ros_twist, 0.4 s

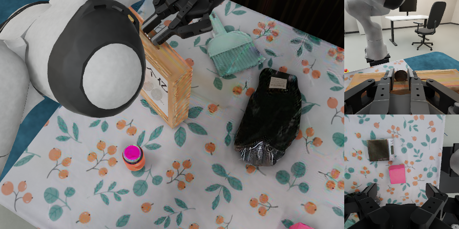R 321 -254 299, -2 3 -100, -100 3 3, 85. L 505 225 240, -87 39 -30, 41 91 0, 23. Camera 171 -4 779, 35 21 -91, 50 -87 -1

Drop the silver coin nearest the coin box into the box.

right_twist: {linear: {x: 0.000, y: 0.000, z: 0.000}, angular: {x: 0.00, y: 0.00, z: 0.00}}
right_gripper: {position: 0.085}
left_twist: {linear: {x: 0.000, y: 0.001, z: 0.001}, angular: {x: 0.00, y: 0.00, z: 0.00}}
left_gripper: {position: 0.000}
